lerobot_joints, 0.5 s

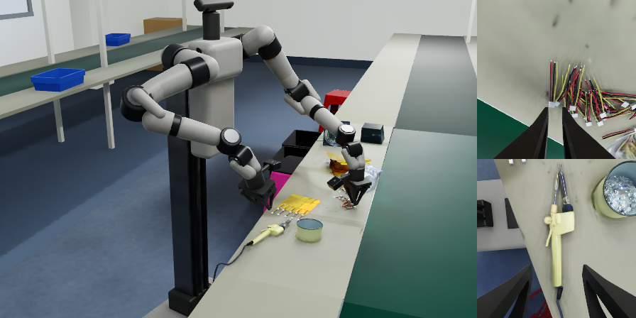R joints 6 80 -19 -138 3 29 -51, 367 -188 124, 3 41 -91, 100 -9 -1, 49. L joints -21 32 -35 -80 -58 -7 -72, 517 199 28, 2 5 -100, -85 52 1, 13. Torso joints 708. Base. Camera 1157 -1452 818, -54 77 -34, 82 57 0
{"right_j1.pos": 5.8, "right_j2.pos": 80.3, "right_j3.pos": -18.5, "right_j4.pos": -137.9, "right_j5.pos": 3.0, "right_j6.pos": 28.6, "right_j7.pos": -51.1, "right_grip.pos": 55, "left_j1.pos": -20.9, "left_j2.pos": 31.5, "left_j3.pos": -35.3, "left_j4.pos": -80.1, "left_j5.pos": -57.7, "left_j6.pos": -7.3, "left_j7.pos": -72.1, "left_grip.pos": 15, "t1.pos": 707.6, "forward.pos": 0.0, "left.pos": 0.0, "turn_left.pos": 0.0}

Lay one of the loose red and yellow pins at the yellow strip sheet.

{"right_j1.pos": 5.8, "right_j2.pos": 80.3, "right_j3.pos": -18.5, "right_j4.pos": -137.9, "right_j5.pos": 3.0, "right_j6.pos": 28.6, "right_j7.pos": -51.1, "right_grip.pos": 55, "left_j1.pos": -21.0, "left_j2.pos": 31.0, "left_j3.pos": -35.3, "left_j4.pos": -79.6, "left_j5.pos": -58.0, "left_j6.pos": -7.7, "left_j7.pos": -71.7, "left_grip.pos": 16, "t1.pos": 707.6, "forward.pos": 0.0, "left.pos": 0.0, "turn_left.pos": 0.0}
